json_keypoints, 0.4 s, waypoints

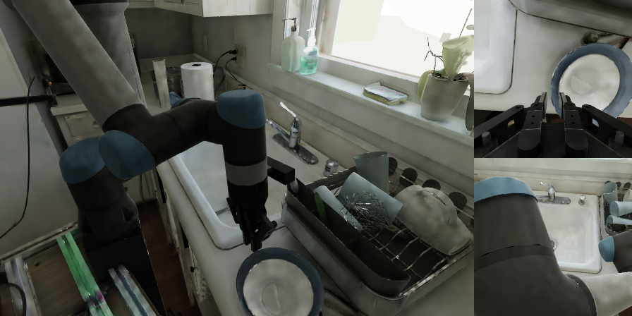R 274 -311 117, 2 -14 -99, 16 -98 14, 20. Camera 82 -623 555, 38 75 -54, 89 -46 -1
{"arm": {"points": [271.5, -294.3, 236.1, 270.8, -291.3, 114.6, 277.0, -330.0, 120.0]}}

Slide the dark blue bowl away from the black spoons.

{"arm": {"points": [275.1, -298.7, 198.8, 274.2, -292.2, 77.4, 279.7, -331.2, 81.7]}}
